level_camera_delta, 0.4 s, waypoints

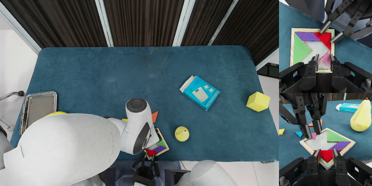R 39 840 30, 28 42 86, 95 -1 -30, 27. L 24 811 98, 12 96 -24, -89 -1 -46, 22. Camera 866, -1 91 40, 100 1 0

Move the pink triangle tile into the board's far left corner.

R500528489491501502499 L501512496500505499478
